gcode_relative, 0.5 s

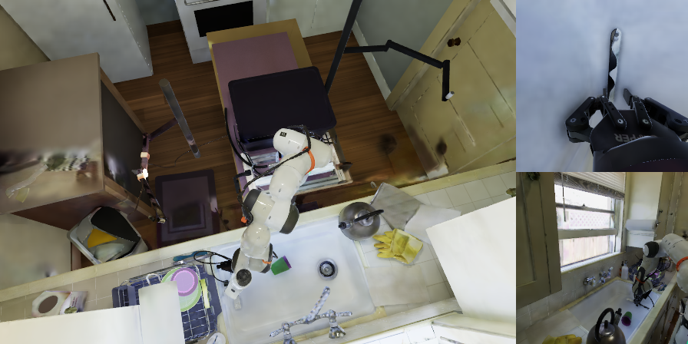R 448 -405 -156, -1 -18 -98, 0 98 -18, 45. Camera 508 -296 1552, -35 7 -93, 20 98 0

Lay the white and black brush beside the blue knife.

G91 G1 X-0.2 Y-0.1 Z0.8 A0.0 B0.0 C0.2 S31.9
